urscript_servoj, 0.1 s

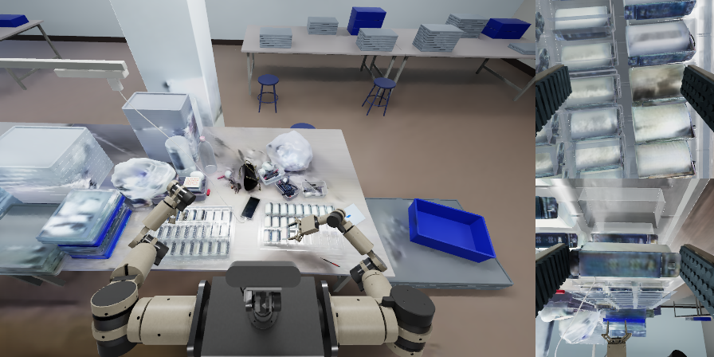R joints 148 -84 42 67 75 -73 -47, 457 -135 78, 5 71 -70, -100 5 -2, 72. L joints -141 -78 133 -74 -25 113 -120, 523 491 126, 7 27 -96, 100 -6 6, 75. Camera -104 0 1184, 65 -1 -76, 0 -100 2
servoj([2.5768, -1.4574, 0.7301, 1.1615, 1.3169, -1.2675, -0.8237]) # right
rq_move(13) # right
servoj([-2.4616, -1.3681, 2.3285, -1.2973, -0.4289, 1.9696, -2.0887]) # left
rq_move(1) # left

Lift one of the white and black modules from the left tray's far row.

servoj([2.5540, -1.4763, 0.7698, 1.1398, 1.2833, -1.2828, -0.8559]) # right
rq_move(38) # right
servoj([-2.5305, -1.3105, 2.3062, -1.0863, -0.4364, 1.8416, -1.9611]) # left
rq_move(0) # left
